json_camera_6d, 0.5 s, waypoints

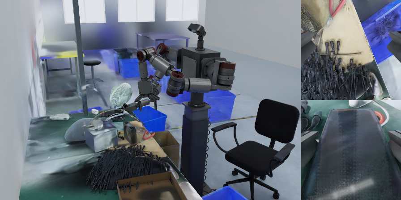R -301 110 2163, -94 32 13, 1 -34 94, 79. L -12 67 1654, 12 93 34, 99 -8 -12, 82. Camera 853, 0 -94 -34
{"right": {"position": [-0.301, 0.110, 2.163], "rotation": [-0.348, -0.882, -0.317, 0.007, -0.341, 0.940], "gripper": 0.079}, "left": {"position": [-0.012, 0.067, 1.654], "rotation": [0.080, -0.349, 0.934, 0.990, -0.082, -0.115], "gripper": 0.082}}

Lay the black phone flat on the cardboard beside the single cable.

{"right": {"position": [-0.280, 0.102, 2.160], "rotation": [-0.348, -0.882, -0.317, 0.007, -0.341, 0.940], "gripper": 0.038}, "left": {"position": [-0.012, 0.063, 1.653], "rotation": [0.080, -0.346, 0.935, 0.990, -0.085, -0.115], "gripper": 0.082}}
